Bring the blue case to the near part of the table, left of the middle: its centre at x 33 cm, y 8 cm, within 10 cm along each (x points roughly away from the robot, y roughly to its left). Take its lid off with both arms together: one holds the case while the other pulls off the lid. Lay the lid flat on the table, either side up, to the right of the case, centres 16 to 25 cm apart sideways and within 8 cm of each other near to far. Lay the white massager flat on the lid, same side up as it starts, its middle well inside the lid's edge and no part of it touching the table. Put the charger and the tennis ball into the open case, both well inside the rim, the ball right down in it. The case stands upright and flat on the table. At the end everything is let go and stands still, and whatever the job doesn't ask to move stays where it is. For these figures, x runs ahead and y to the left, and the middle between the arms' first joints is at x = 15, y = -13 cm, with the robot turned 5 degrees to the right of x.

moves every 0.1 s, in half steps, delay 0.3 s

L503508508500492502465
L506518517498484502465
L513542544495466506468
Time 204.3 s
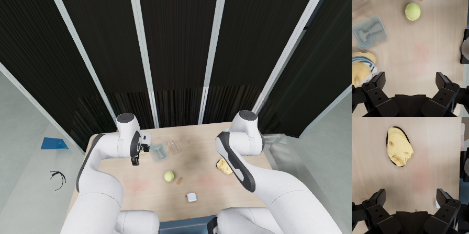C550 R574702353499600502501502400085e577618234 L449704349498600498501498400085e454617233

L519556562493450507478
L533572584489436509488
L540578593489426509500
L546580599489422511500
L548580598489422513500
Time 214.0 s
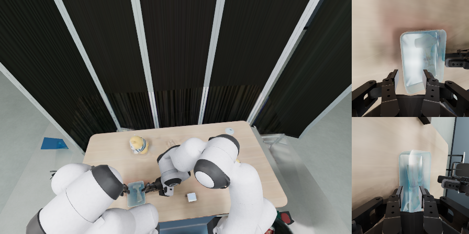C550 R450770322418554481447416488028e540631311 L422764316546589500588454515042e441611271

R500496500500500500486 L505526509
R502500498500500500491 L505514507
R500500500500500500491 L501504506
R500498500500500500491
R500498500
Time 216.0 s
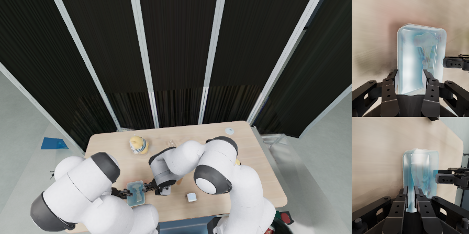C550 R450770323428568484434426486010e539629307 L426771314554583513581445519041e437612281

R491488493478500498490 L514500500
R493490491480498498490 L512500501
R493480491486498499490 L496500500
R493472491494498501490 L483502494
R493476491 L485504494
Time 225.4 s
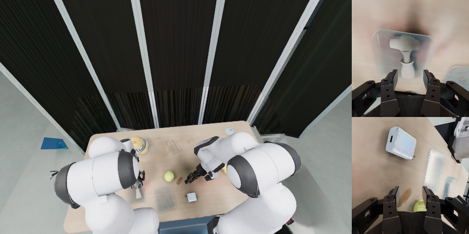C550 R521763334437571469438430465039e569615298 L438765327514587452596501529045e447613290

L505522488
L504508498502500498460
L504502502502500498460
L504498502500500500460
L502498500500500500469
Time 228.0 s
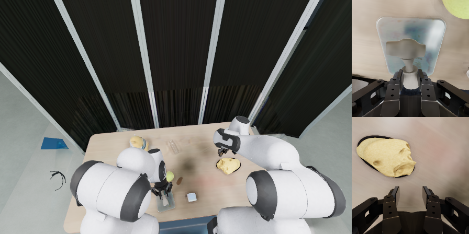C550 R581738373492600496419491442039e578610277 L483765311514587452596500528024e459611280

R509498507
R502500504
hold
hold
hold
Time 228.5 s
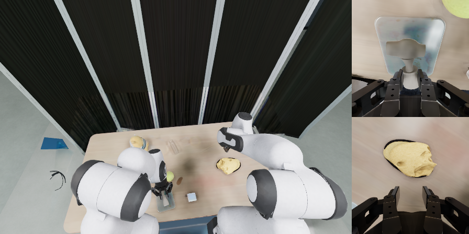C550 R589734378500600500419500441039e578610277 L483766311514587452596500528024e459611280

L500508500
L498514500
L498524500
L500528502
L502524502
L502516502
L502506502500500500519
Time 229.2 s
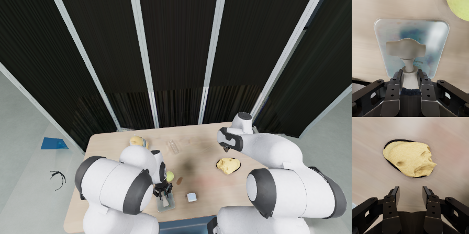C550 R589734378500600500419500441039e578610278 L482769311514587452596500528024e459612284

L502502502500500500519
L502502502500500500519
L502500500500500500511
hold
hold
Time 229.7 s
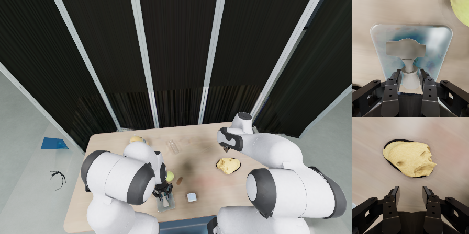C550 R589734378500600500419500441039e578610278 L482772311514587452596500528037e460613289

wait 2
L499490506
L497482512
L502464518502516498500
L508456521504530496500
L536456520509548495517
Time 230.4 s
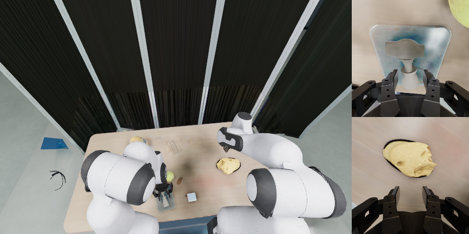C550 R589734378500600500419500441039e578610278 L483771312514587452596500528043e460613288

L557462514511564495517
L574476506513570495514
L574484502513568493505
L570494500513568491500
L573498498513568493500
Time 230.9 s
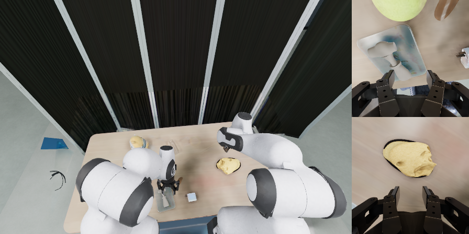C550 R589734378500600500419500441039e578610278 L492762316499590456599495486058e461611279

L577496498513568493500
L577494498513568493500
L572492500515568494500
L573492498515568494500
L564492501511556495500
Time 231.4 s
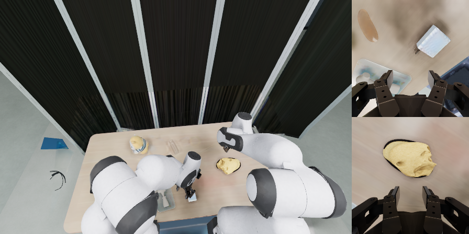C550 R589734378500600500419500441039e578610278 L512760315482595474569493428060e466611277

L550494503509546495500
L530496505504532496500
L520498502504518498500
L506500503502508500500
L502500504
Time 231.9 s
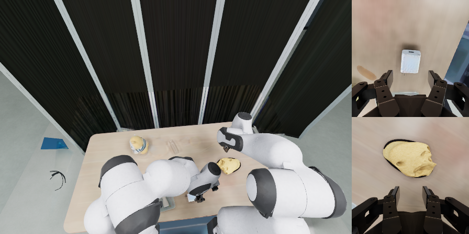C550 R589734378500600500419500441039e578610278 L529757314479598494524499403060e470612277

hold
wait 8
L498508502
L494518501
L490542499
L486558499
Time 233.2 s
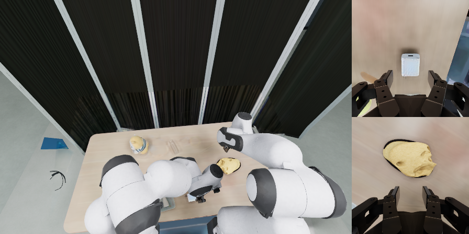C550 R589734378500600500419500441039e578610278 L530757315480598497518500402060e470612278

L488562499
L490554501
L496536502
L498526500
L502510500500500500460
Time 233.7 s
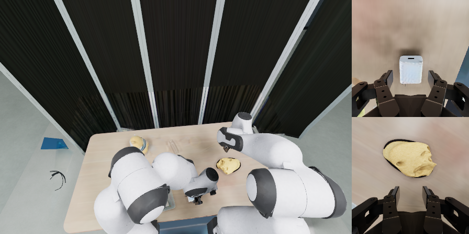C550 R589734378500600500419500441039e578610278 L527769314480598496518500402060e474615287

L502502500500500500460
L502498500500500500460
L502500500500500500460
L500500498500500502460
L500500498500500502460
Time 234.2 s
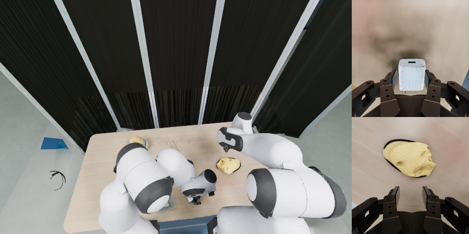C550 R589734378500600500419500441039e578610278 L526773314480598497518500402044e476617292

L502500498500500500460
hold
R490502497500494500540 L498490500500498500490
R479504494500486502540 L494480499500496500490
R449510485499470506540 L461470506500482500490
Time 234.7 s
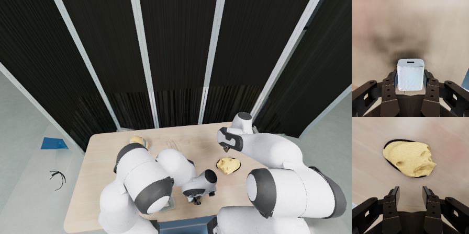C550 R589734378500600500419500441039e578610278 L527773314480598497518501402041e476617291

R428514478501458508531 L431468509500468500490
R399518469501444512521 L395468521500456500490
R387520466500432514512 L387466526500450500490
R379522465499430514500 L382466536500448500490
R383522467500430514500 L383468540500448498490
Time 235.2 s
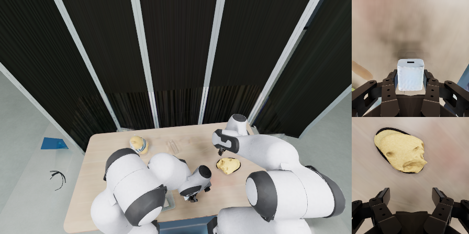C550 R577737375496600498438496421076e578610277 L517768316480598493536501407041e470614283

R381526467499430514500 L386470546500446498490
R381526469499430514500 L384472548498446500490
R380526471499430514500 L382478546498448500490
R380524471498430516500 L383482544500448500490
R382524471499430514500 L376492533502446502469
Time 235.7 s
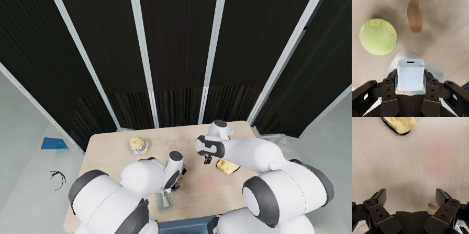C550 R546743365487599491502491400083e574610279 L487760327487598485577500436041e460610268

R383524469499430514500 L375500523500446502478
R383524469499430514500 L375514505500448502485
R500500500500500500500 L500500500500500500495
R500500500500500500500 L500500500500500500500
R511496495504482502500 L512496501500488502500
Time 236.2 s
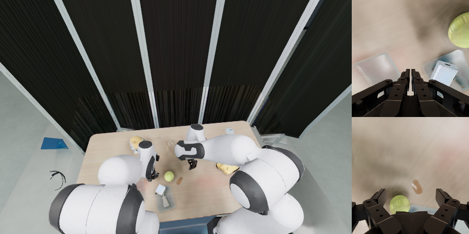C550 R514749356484597479565494424083e567612289 L455757335496598480598500483003e455610267

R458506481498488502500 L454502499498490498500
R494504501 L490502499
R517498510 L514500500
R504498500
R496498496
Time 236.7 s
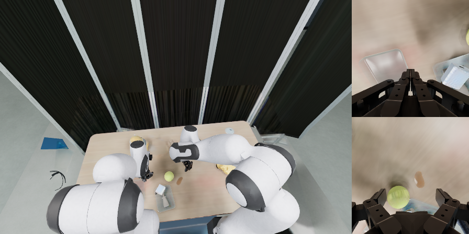C550 R509750354485596478570495429083e564613291 L450758335499598479599499489002e454610268

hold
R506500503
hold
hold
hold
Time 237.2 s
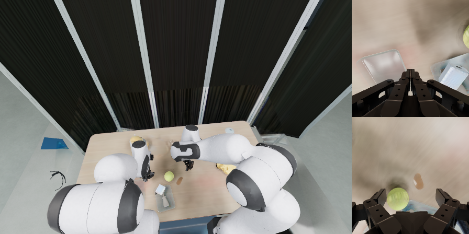C550 R511750355485596478570495429083e565613291 L452758335498598479599499488002e454610268

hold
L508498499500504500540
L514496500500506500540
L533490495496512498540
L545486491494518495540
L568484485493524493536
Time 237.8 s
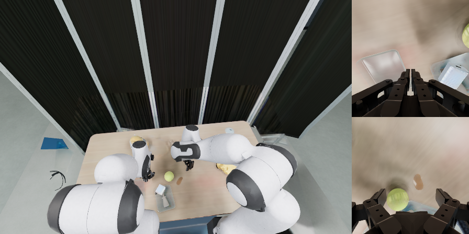C550 R511750355485596478570495429083e565613291 L453757335498598479599499486009e455610268

L581486478493530493527
L580502470491530493518
L570516469493528493509
L539534474494518495500
L522544482498508498500
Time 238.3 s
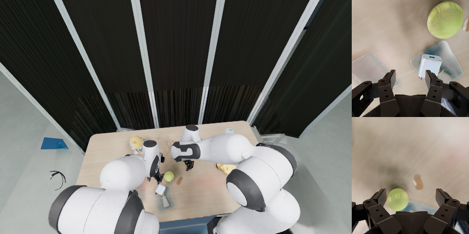C550 R511750355485596478570495429083e565613291 L468755331497597475593494465056e456610265

L503544488
L501542490
L501530492
L501524494
L502508498500500500460
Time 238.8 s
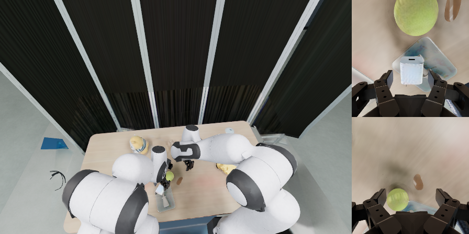C550 R511750355485596478570495429083e565613291 L475763325496596473589491454060e458610273

L502502500500498500460
L502498500500498500460
L500498500500500500460
L500500500498500500460
L500500500498500500460
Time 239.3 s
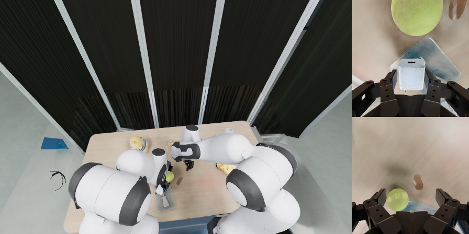C550 R511750355485596478570495429083e565613291 L475767324496596473589491455044e458611278

L500500500498500500460
hold
hold
hold
hold
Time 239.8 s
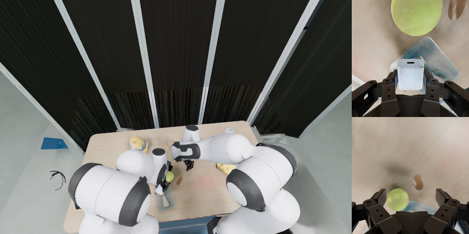C550 R511750355485596478570495429083e565613291 L476767324496596473589490455041e458611278

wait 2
L500488500
L500476500
L473462511502490502490
L446458518502482502490
L405468524501464506490
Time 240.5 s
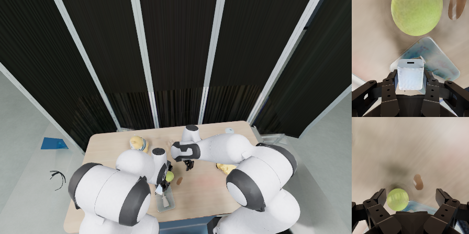C550 R511750355485596478570495429083e565613291 L476766324496596472589490455041e458610277

L387476524501450508490
L375498517503446510490
L376512509501446510490
L395524505501456510490
L413526509501464508490
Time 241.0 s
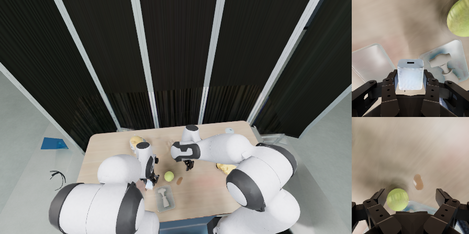C550 R511750355485596478570495429083e565613291 L456758330501596473599494485041e454610269

L447516510501480506490
L465508504
L488502503
L496500502
hold
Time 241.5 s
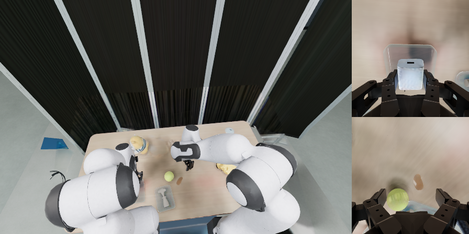C550 R511750355485596478570495429083e565613291 L433763331504597474598500517041e450610276

hold
R490500497500498500500 L500510502
R481500494502494500500 L500520502500504500490
R455502485504482500500 L500538502
R440506481506474501500 L500544502
R420524475508466501500 L500536502
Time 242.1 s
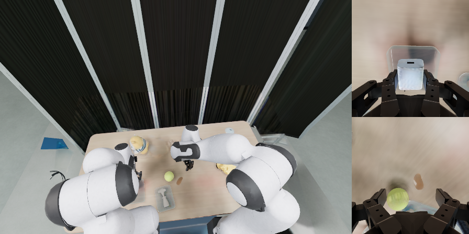C550 R510750355485596478571495430083e564613291 L432764331504597474599501517041e449611278

R416540475510460501500 L500524502
R438558477508468501500 L498510502502500500514
R465564484506478501500 L498506500502500500512
R493564493504490500500 L498502500500500500512
R495560491 L500500498500500500506
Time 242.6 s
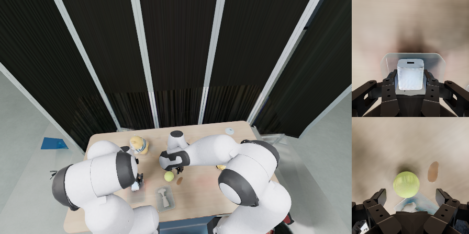C550 R492756349490597480588500453083e558616296 L432772332504597474599500515041e446613288

R495544489
R497528494
R498508500500500500460
R500500500500500500460
R500498500500500500460
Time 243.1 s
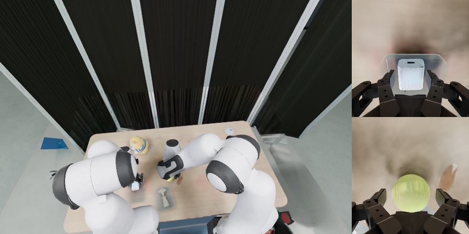C550 R489770346490598481591501459083e551622305 L432772332504597474599500516053e446613289

R502498500500500500460
R502500498500500498460
R502500498500500498460
R500500500500500500460
hold
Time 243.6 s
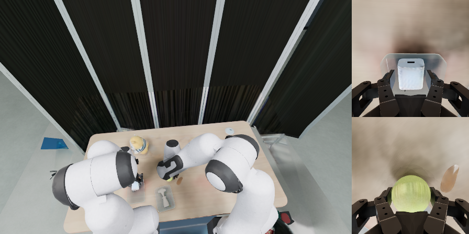C550 R489771346490598481591501459060e550623306 L432772331504597474599500516053e446613289

hold
R498488500500498500490 L500490504
R496478498 L499478506
R468468482500488500490 L487454513
R439466467500480500490 L474440515502500500500
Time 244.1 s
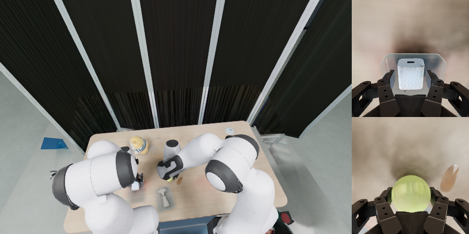C550 R489771346491598481591501459060e550622305 L432772332504597474599500515053e446613288

R407464452500474498490 L436432513
R399462449500470498490 L407434506504500500500
R396464443500468498490 L381442501504500500500
R396468439500468500490 L381444501506502501500
R398484435500468500490 L383448500504502500500
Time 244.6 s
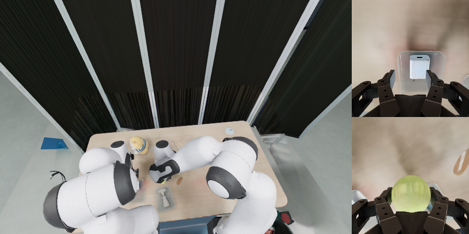C550 R475762338494598480597501475060e548622301 L424759335503597476599500515053e448610276

R396496435500470500490 L383448500506500501500
R409512446500474498490 L400454499
R422514457500478498490 L415460501504500500500
R450510477500486498490 L447476502
R467506486500492500490 L466486502
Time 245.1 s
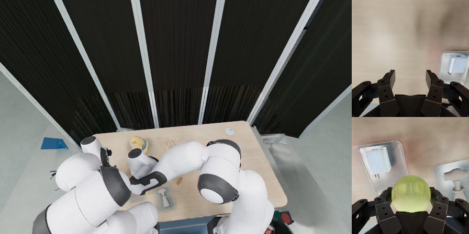C550 R449757321500598479600501505060e539626300 L394744335502598482599500515053e447610269

R488502497 L488498499
R496500500 L494500501
hold
hold
hold
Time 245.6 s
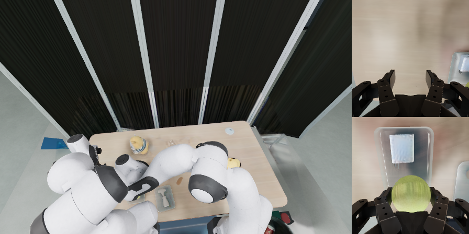C550 R439760315503598479599500514060e532631302 L383739335502599483599500515053e445610270

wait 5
R500510502
R502522502
R500542502
R500552504
R498542502
R498526502
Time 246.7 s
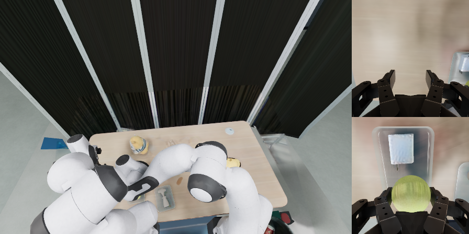C550 R440762316503598479599500514060e531632303 L383739335502598483599500515053e445610270

R498508502500500500517
R498506502500500500517
R498504502500500500517
R500502500502500500510
hold
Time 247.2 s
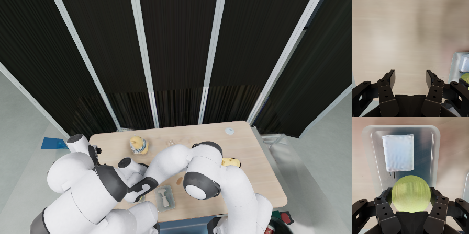C550 R440770316503598479599500514063e528636305 L383739335502598483599500515053e445610270

hold
hold
R500490504
R500478504
R499450508
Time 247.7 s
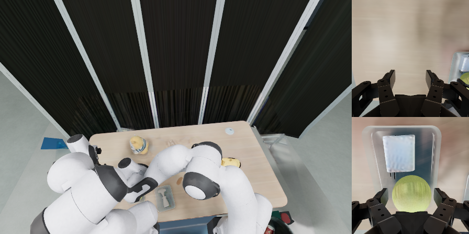C550 R439770316503598479599500515076e528636305 L383739335502598483599500515053e445610270

R501430512
R498420516
R499424514
R499450508
R502468504
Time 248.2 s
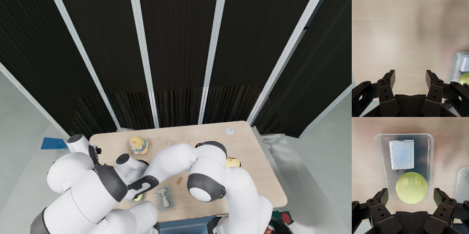C550 R439759318502598480599500514076e531632303 L383739335502598483599500515053e445610270

R502490500
hold
hold
hold
hold
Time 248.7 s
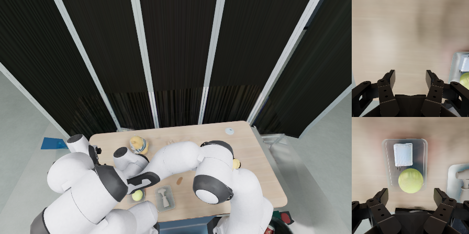C550 R439749320503598480599500514076e535628301 L383739335502598483599500515053e445610270

hold
hold
hold
hold
hold
hold
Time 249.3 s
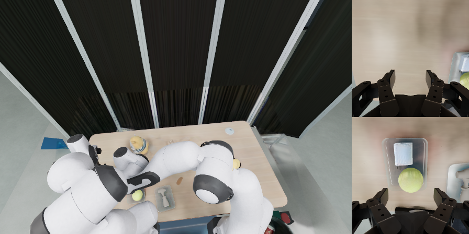C550 R439749320503598480599500514076e535628301 L383739335502598483599500515053e445610270

hold
hold
hold
hold
hold
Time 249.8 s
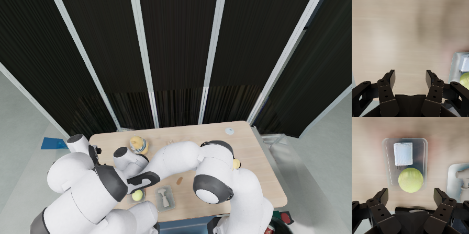C550 R439749320503598480599500514076e535628301 L383739335502598483599500515053e445610270

hold
hold
hold
hold
hold
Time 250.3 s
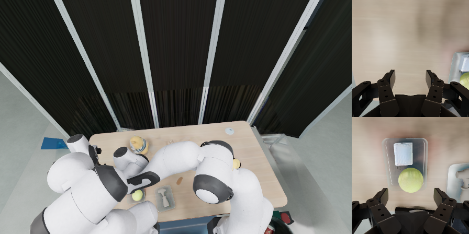C550 R439749320503598480599500514076e535628301 L383739335502598483599500515053e445610270

done
